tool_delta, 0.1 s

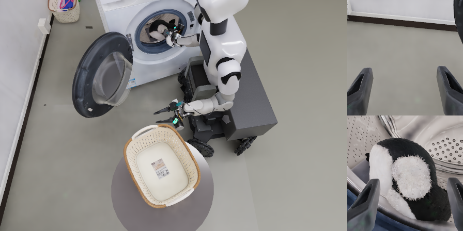R -9 965 1017, -61 24 75, 45 -67 59, 41. L -40 913 414, -97 11 -23, -23 -3 97, 41. Camera 1438, 4 91 42, 100 -4 0

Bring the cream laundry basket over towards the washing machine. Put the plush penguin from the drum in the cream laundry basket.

R488496502501498475500 L503464447506490492500
